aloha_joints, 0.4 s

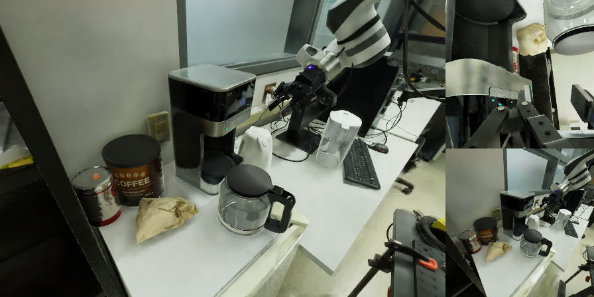R joints -9 18 -17 -109 64 106 -117, 629 -68 414, 32 75 -57, -90 43 5, 47. Camera 419 514 658, 46 -69 -55, -80 -59 7
[-0.156, 0.313, -0.293, -1.896, 1.116, 1.856, -2.048, 0.54]

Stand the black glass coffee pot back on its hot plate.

[-0.156, 0.267, -0.284, -2.022, 1.006, 1.768, -2.194, 0.52]
